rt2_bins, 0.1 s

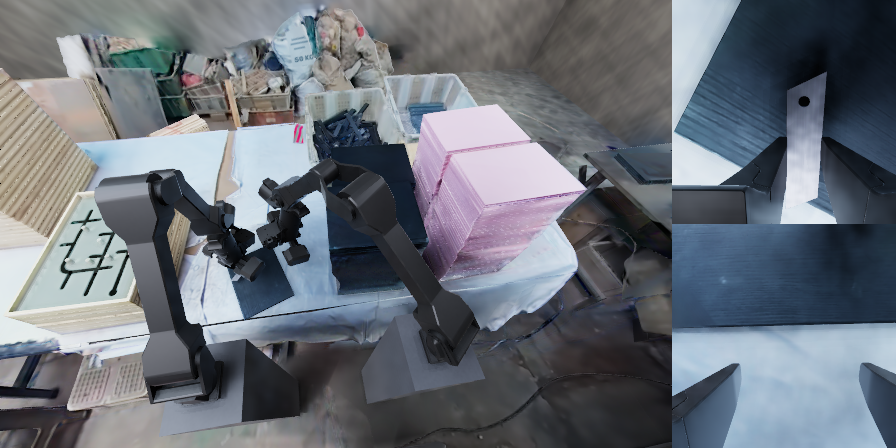R 335 87 83, -10 26 -96, 94 33 -1, 60. L 317 233 34, -1 0 -100, -60 -80 0, 14. Camera -80 -8 766, 58 -9 -81, -14 -99 0

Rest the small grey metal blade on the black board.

0 128 128 128 128 128 128 76 129 127 128 127 128 127 255
